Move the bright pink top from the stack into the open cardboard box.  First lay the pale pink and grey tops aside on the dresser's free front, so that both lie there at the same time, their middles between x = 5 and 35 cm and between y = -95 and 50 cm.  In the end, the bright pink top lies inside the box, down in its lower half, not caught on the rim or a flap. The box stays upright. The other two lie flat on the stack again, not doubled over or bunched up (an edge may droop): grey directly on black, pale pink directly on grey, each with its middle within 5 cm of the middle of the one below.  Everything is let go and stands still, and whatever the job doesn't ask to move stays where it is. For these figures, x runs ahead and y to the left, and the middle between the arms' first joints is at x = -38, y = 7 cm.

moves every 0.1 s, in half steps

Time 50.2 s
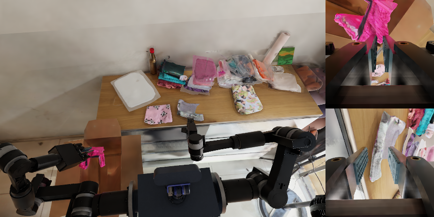C557 R536744376504560580503420560031 L406712320518588545441473576008

L500538515485494500492
L500556522478490500492
L500576522471488502492
L502592518466488504492
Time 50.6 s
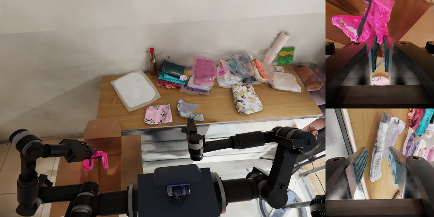C557 R536744376504560580503420560031 L406725324514594530435486575008

L502606512464488505493
L503618503461486506493
L505626493459486505500
L506630479458490507500
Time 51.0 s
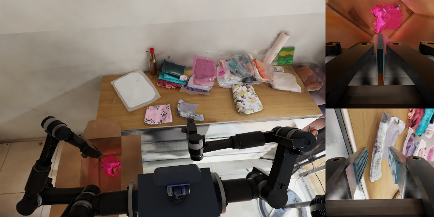C557 R536744376504560580503420560031 L407750324509600503428504569000

L507628466460492508500
L507624455460492508500
L508614447463492507500
L510600442467496507500
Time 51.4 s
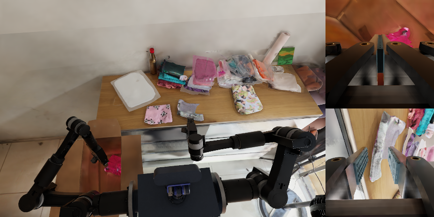C557 R536744376504560580503420560031 L408774315504597477423518562000

L510586442472498506500
L508568447476498506500
L505548459483498504500
L503528475490500503500
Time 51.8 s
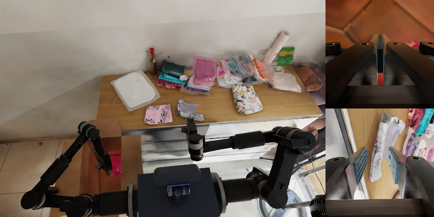C557 R536744376504560580503420560031 L409787305501593463422524557000

L502510490
hold
hold
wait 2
L497506512503488503540
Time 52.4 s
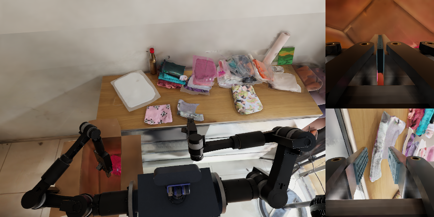C557 R536744376504560580503420560031 L410788305501593462421524556002

L498510523507476505540
L497506518505482504540
L497506518505482504540
L497508525506474507529
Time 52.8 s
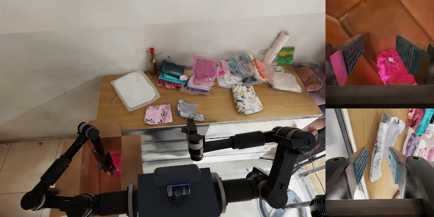C557 R536744376504560580503420560031 L409789309503594466412518544054

L497506518505480504519
L497506518505484504506
L496508520506480507500
L497508518506482507500
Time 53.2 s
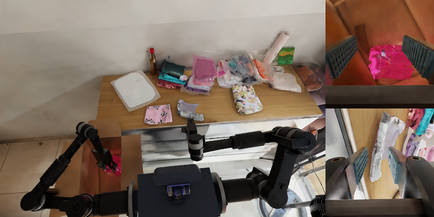C557 R536744376504560580503420560031 L409791313504596471406513531065

L497506518505482504500
L497506518505482504500
L496506516505484504500
L497506512503488503500
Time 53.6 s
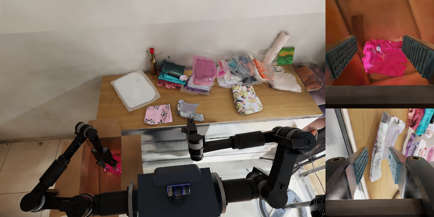C557 R536744376504560580503420560031 L408792317504597474402509519065

L497506512503488503500
L497504512503488503500
L498504510503490503500
L498504510504490501500
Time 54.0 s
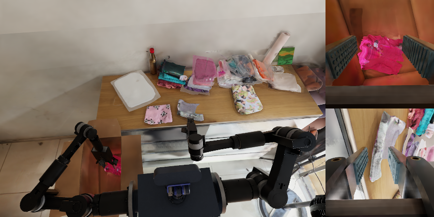C557 R536744376504560580503420560031 L408793319504597477401507511065

L498502510502490501500
L499502508501492503500
L500502504
L500502504502496501500
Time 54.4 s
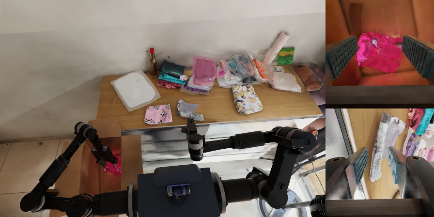C557 R536744376504560580503420560031 L408793321504598478400506506065

L498502506502494501500
L498502506502494501500
L500502506501494503500
L500502506
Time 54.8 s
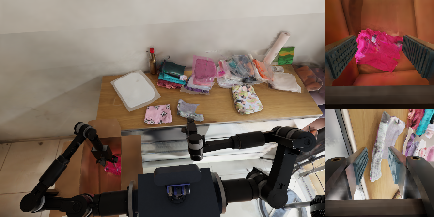C557 R536744376504560580503420560031 L407794322504598479400504501065

L499502504502496501500
L499502504502494501500
L499502504
L500502504502496501500
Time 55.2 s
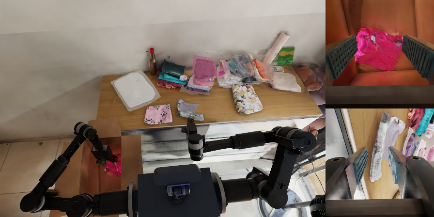C557 R536744376504560580503420560031 L407794323504598481400504498065

L500502504502494501500
L498502506501496503500
L498502506501496503500
L500502504
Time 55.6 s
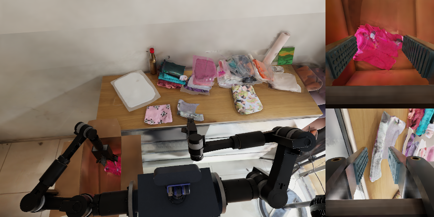C557 R536744376504560580503420560031 L407795324504598482400503495065

hold
hold
hold
hold
L493508506502500501481
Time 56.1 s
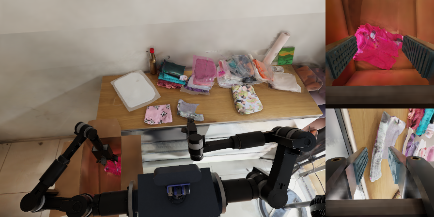C557 R536744376504560580503420560031 L407795324503598482400502495063

L487516512503504503481
L483520515505506504485
L483520515505506504500
L486518514503506503505
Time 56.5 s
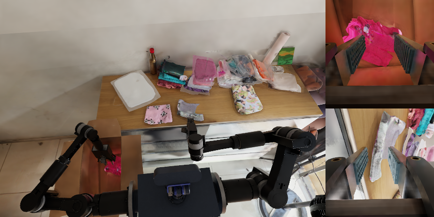C557 R536744376504560580503420560031 L404799327500599485400500498043

L487518512503506503500
L487516512503506503500
L493510508
L493508506502504501500
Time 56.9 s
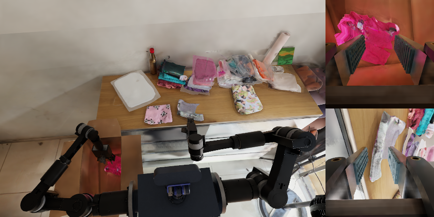C557 R536744376504560580503420560031 L402801329498599487400498502043

L491510507
L493512508501504503500
L493512508
L493510508502504501500
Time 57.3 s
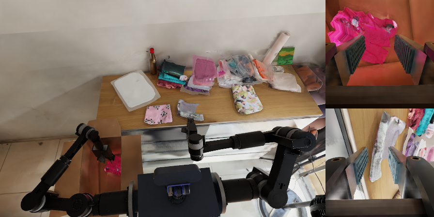C557 R536744376504560580503420560031 L400804331496599488400497505043

L493508506502504501500
L494508504
L494506504501502503500
L496506505
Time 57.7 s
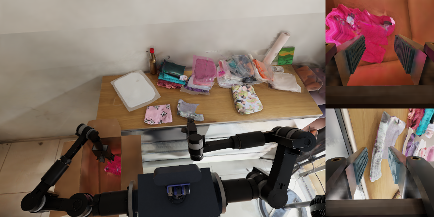C557 R536744376504560580503420560031 L399805332495599489400496506043

L496506505502502501500
L497506503
L497504503
L497504503502502501500
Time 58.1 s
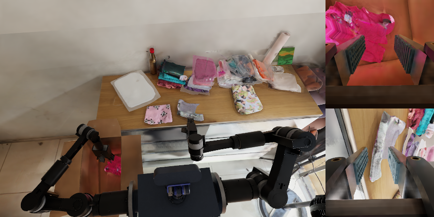C557 R536744376504560580503420560031 L398806333495599490400495507043

L497504503
L497502503
L497502503499502502500
L499504502
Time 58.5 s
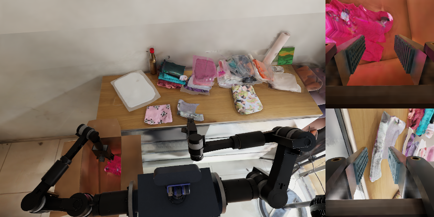C557 R536744376504560580503420560031 L397807333494599491400495508043

L499504502
L497504503502502501500
L497504503
L497502501
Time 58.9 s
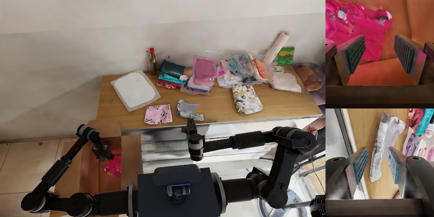C557 R536744376504560580503420560031 L397808334493599491401494509043

L497502501
L497504503500502500500
L497502501
hold
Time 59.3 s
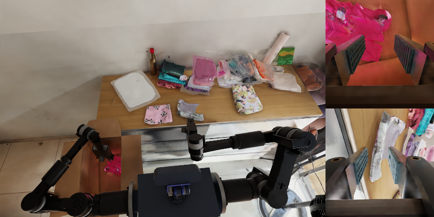C557 R536744376504560580503420560031 L396808334493599491401494510043

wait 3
L500502500
L500504500
L500506500
L500506500
L500506500
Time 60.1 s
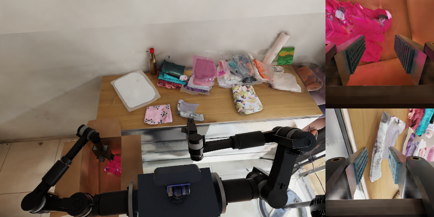C557 R536744376504560580503420560031 L396809334493599491401494510043

L500504500
L500504500
L500506500502500501500
L500506500
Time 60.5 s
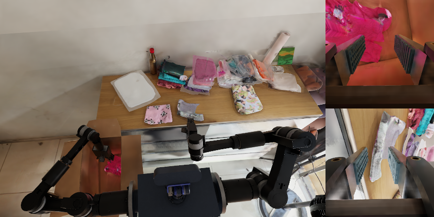C557 R536744376504560580503420560031 L396810334493599492401494510043

L500504500
L500504500
L500506500
L500506500
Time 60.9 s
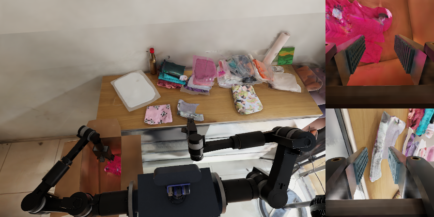C557 R536744376504560580503420560031 L396811334493599492401494510043

L500506500
L498506499
L500504500
L500504500
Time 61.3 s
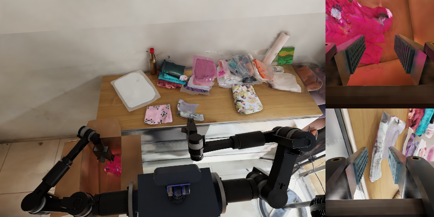C557 R536744376504560580503420560031 L396812334493599492401494510043

L500504500
L500504500502502501500
L500506500
L498506499
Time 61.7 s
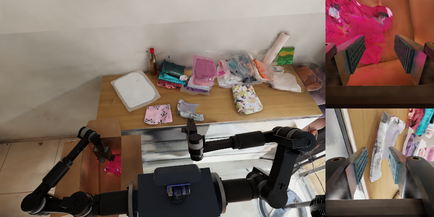C557 R536744376504560580503420560031 L396813334492599493401493510043

L500504500
L500504500
L500506500
L500506500
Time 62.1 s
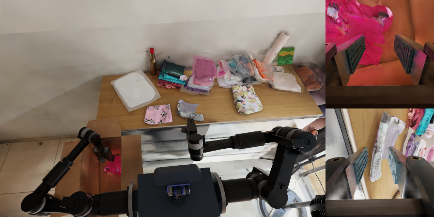C557 R536744376504560580503420560031 L396814334492599493401493510043

L500506500
L500506500
L498504499
L500504500
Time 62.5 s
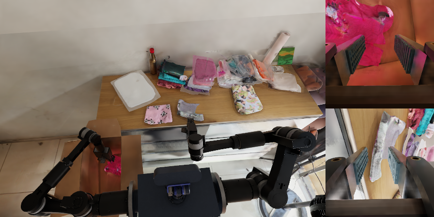C557 R536744376504560580503420560031 L396815334492599493401493510043

L500506500
L500506500
L500504500
L500504500
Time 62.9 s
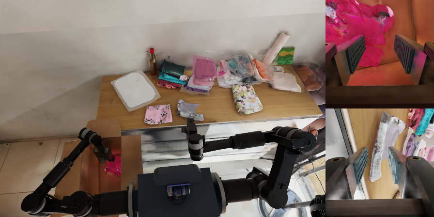C557 R536744376504560580503420560031 L396816334493599493401493510043

L500506500
L500506500502500501500
L500504500
L500504500
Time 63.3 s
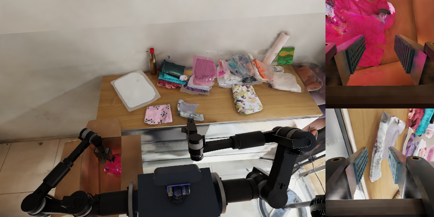C557 R536744376504560580503420560031 L396817334492599494401493511043

L498504499
L498506499
L500506500
L500506500
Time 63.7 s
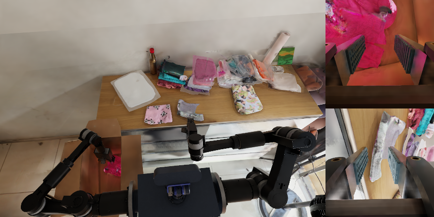C557 R536744376504560580503420560031 L396818334492599494401493511043

L500504500
L500504500
L500506500
L500506500
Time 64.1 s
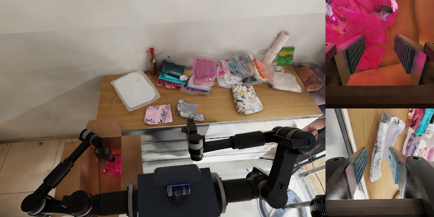C557 R536744376504560580503420560031 L396819334492599494401493511043

L500504500
L500500500
hold
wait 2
L500500500500500500460
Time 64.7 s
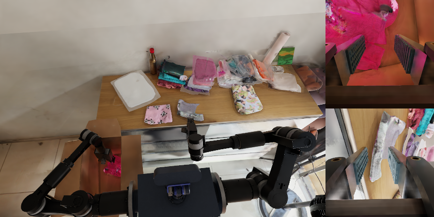C557 R536744376504560580503420560031 L396819334492599493401493511039

L500500500500500500460
L500500500500500500466
L500500500500500500485
hold
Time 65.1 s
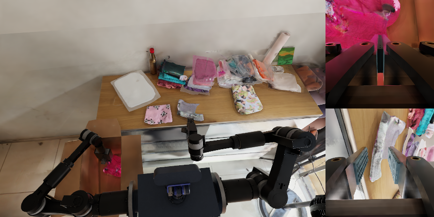C557 R536744376504560580503420560031 L396819334492599494401493511000

hold
hold
hold
L500502500
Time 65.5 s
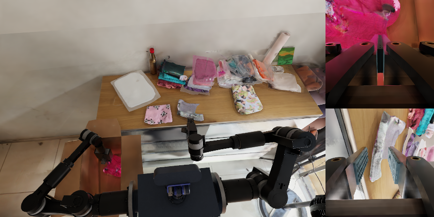C557 R536744376504560580503420560031 L396819334492599494401493511000

L500504500
hold
hold
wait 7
L504492495498514499540
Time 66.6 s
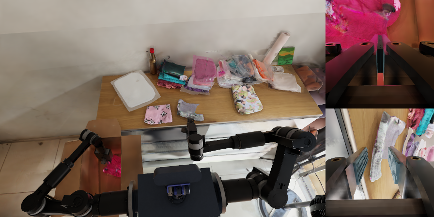C557 R536744376504560580503420560031 L396819334492599494401493513002

L507486492495530496540
L506484490495534496540
L507484488495532496540
L503486486495534496537
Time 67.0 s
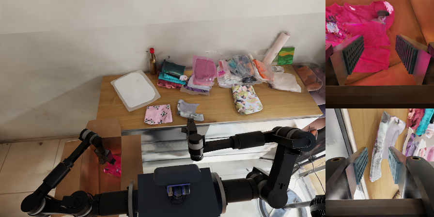C557 R536744376504560580503420560031 L397817332493599492407497537055

L500490485496534494528
L497494486493532497513
L496496488492532499500
L496498488494534500500
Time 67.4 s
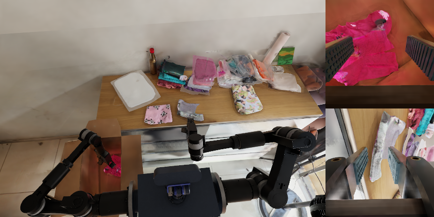C557 R536744376504560580503420560031 L397815329493599489420501559073

L494500489494530500500
L495500491496518500500
L495500491496516500500
L493502491496518500500
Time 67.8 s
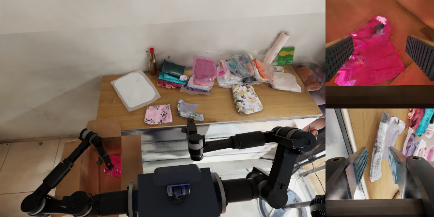C557 R536744376504560580503420560031 L396815327491599487430503571073

L494502493496518500500
L496500494496516499500
L496500494496514499500
L494502493497512501500
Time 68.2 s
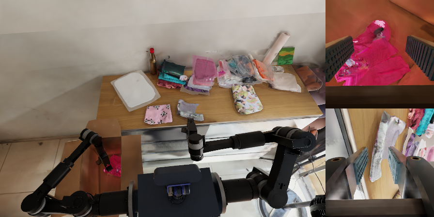C557 R536744376504560580503420560031 L395815326490598485439505579073

L496502494497510501500
L496500494498510499500
L496500494498510499500
L497502497497510501500
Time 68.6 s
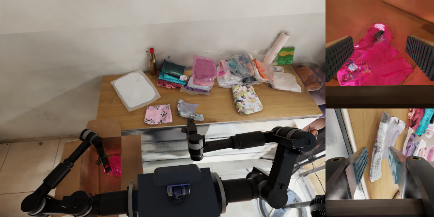C557 R536744376504560580503420560031 L394816325488598485445506583073

L497502497497506501500
L497500497498506499500
L497500497498508499500
L498500495498510499500
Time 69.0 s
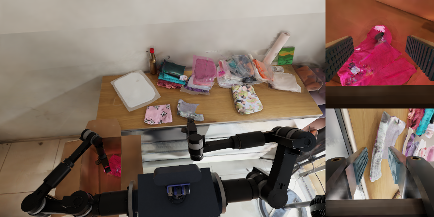C557 R536744376504560580503420560031 L394816324488598484450508586073

L498500495497510501500
L495500496497508501500
L498502495498508499500
L498502495498508499500
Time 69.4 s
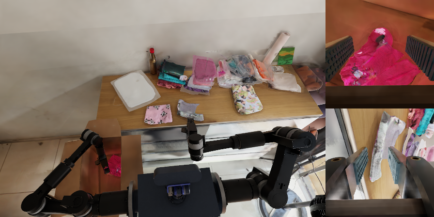C557 R536744376504560580503420560031 L393816323487598483455509589073

L497500497498508499500
hold
hold
hold
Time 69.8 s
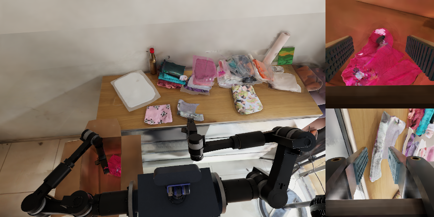C557 R536744376504560580503420560031 L393816323486598483457510590073

hold
L499502497
L499504497
L500506500
L500506500
L500504500
